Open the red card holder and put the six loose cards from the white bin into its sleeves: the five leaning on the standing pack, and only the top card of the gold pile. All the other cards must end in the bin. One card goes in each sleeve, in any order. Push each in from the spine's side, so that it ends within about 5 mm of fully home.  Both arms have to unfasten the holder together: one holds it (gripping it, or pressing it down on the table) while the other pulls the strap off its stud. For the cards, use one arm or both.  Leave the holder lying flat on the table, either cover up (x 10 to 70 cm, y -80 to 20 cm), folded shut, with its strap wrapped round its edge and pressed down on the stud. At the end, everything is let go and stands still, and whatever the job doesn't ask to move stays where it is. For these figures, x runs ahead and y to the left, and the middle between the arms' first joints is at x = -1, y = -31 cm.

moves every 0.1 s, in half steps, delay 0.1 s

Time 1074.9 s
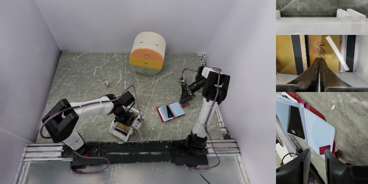C558 R576726371427561471557579522023 L490727332537591481452501412000

L507504491
L506506489
L506506489
L506506489
L503504492
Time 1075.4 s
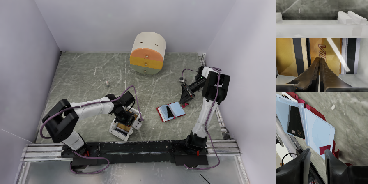C558 R576726371427561471557579522023 L491726331538590480452501412000

L501504496
L498504498
hold
hold
hold
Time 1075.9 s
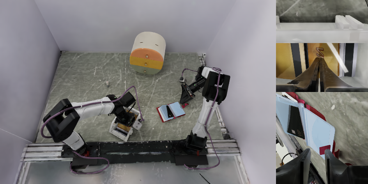C558 R576726371427561471557579522023 L491727331538590479452500412000

L497502495502500500500
L494504489504500499500
L493502491
L495496491507500497500
L498488498511498494500
L498490498511500494500
L498492500509500495500
